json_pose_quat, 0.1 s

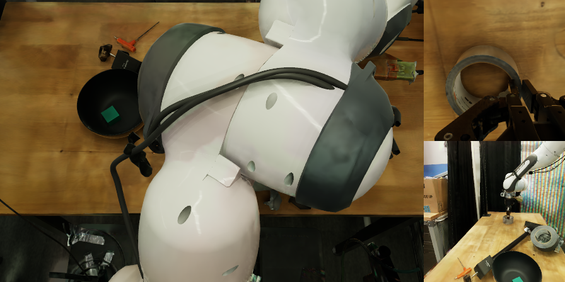R 529 -283 61, 3 1 -100, -2 100 1, 9. Camera 3 -22 817, 41 3 -91, 7 -100 0
{"arm": {"position": [0.529, -0.283, 0.061], "rotation": [0.015, -0.010, 1.000, 0.003], "gripper": 0.009}}

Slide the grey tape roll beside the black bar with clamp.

{"arm": {"position": [0.532, -0.281, 0.030], "rotation": [0.002, -0.014, 1.000, 0.000], "gripper": 0.000}}
